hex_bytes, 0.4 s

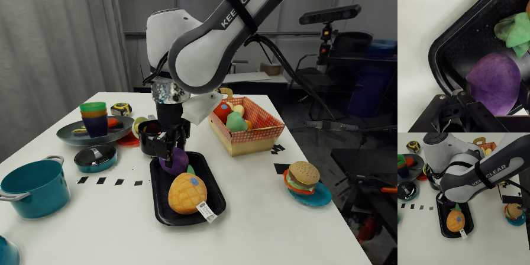R -62 349 493, 1 100 0, -43 0 -90, 58. Camera 399, 0 48 88, 100 0 0

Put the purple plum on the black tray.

801806801800800800CD4
